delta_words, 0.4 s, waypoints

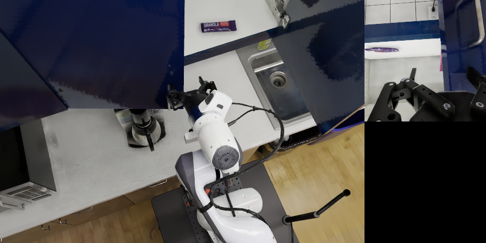R 12 925 471, -27 47 84, -95 -2 -30, 88. Camera 1693, 0 94 34, 100 0 0

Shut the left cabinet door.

R left 10 down 1 away 76 tipnear 1 cw 3 tipright 2
